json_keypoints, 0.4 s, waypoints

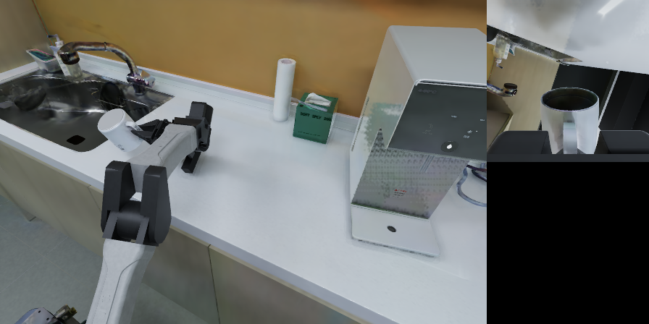R 482 338 132, -12 96 -23, -92 -20 -33, 11. Camera 70 -210 544, 67 36 -65, 47 -88 0
{"arm": {"points": [497.0, 222.6, 160.1, 496.4, 341.4, 137.0, 468.0, 335.3, 127.0]}}

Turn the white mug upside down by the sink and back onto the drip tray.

{"arm": {"points": [474.0, 217.8, 162.8, 476.7, 337.8, 153.6, 471.7, 334.8, 134.5]}}
